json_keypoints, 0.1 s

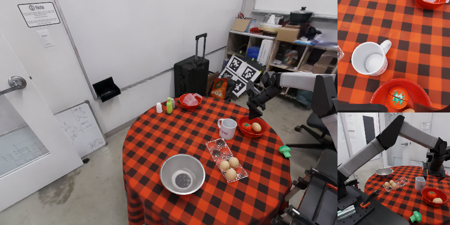R 447 -301 143, 52 24 -82, 43 -90 0, 73. Camera 218 494 747, 59 -51 -63, -68 -73 -5
{"arm": {"points": [385.0, -330.0, 241.7, 427.3, -258.7, 143.2, 466.9, -342.9, 143.3]}}

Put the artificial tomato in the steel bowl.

{"arm": {"points": [373.6, -358.1, 192.7, 412.1, -279.6, 98.3, 458.3, -360.3, 95.8]}}
